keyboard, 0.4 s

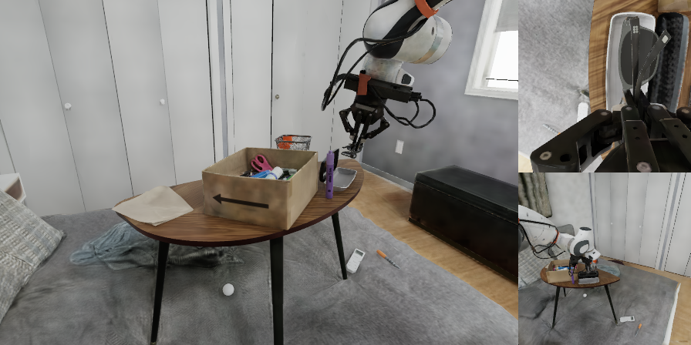R 249 196 804, -20 97 9, -89 -22 39, 7. Camera 304, -1 31 95, 100 3 0

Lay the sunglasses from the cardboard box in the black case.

> x7
